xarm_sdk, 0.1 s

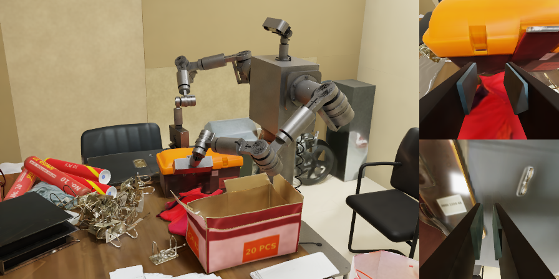R 374 -329 84, 0 5 -100, 11 -99 -5, 10. L 435 19 154, -10 -78 -62, -99 12 0, 33. Camera 942 1680 934, -32 -88 -34, -94 34 0
right.set_servo_cartesian([374.4, -328.9, 84.1, -177.3, -0.1, 6.3])
right.set_gripper_position(102)
left.set_servo_cartesian([434.6, 18.7, 153.5, -179.9, -51.8, -97.1])
left.set_gripper_position(338)

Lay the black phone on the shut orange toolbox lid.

right.set_servo_cartesian([374.3, -329.4, 83.0, -177.3, 0.4, 5.3])
right.set_gripper_position(78)
left.set_servo_cartesian([434.6, 18.6, 153.6, -179.9, -51.8, -97.1])
left.set_gripper_position(341)
